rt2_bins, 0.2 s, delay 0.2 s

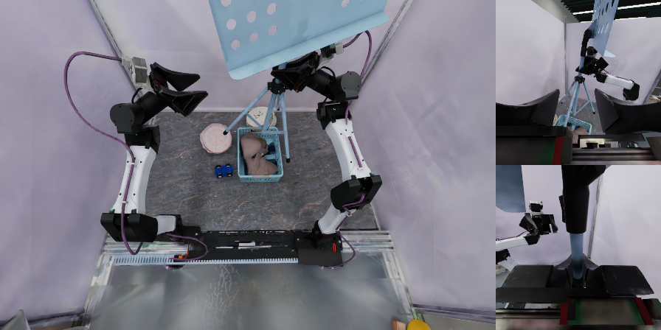R 373 -58 560, 20 92 35, 97 -22 2, 18. L 285 160 568, 40 -81 44, -91 -41 7, 75. Camera -192 12 971, 50 0 -87, 4 -100 2

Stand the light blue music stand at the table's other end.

0 140 108 127 128 129 118 255 128 128 128 128 128 128 29
